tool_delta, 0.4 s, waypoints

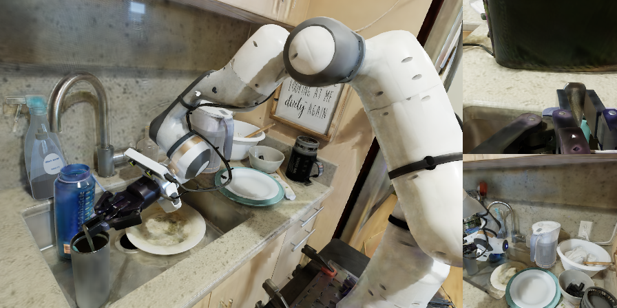R -236 419 444, -54 22 -81, -83 1 55, 18. Camera 652, 7 40 91, 99 -17 0

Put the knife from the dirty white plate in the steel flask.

R481510504500500499482
